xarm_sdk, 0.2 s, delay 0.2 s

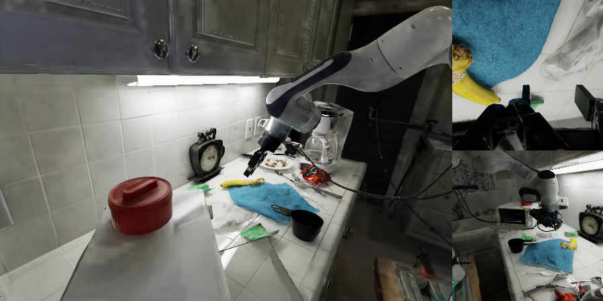R 611 -189 132, 40 29 -87, -8 96 28, 50. Camera 379 532 489, 39 -86 -34, -90 -43 4
arm.set_servo_cartesian([610.9, -188.8, 131.8, 162.1, 24.0, 177.1])
arm.set_gripper_position(507)

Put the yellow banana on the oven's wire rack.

arm.set_servo_cartesian([668.7, -277.5, 91.2, 160.4, 27.9, 196.5])
arm.set_gripper_position(425)
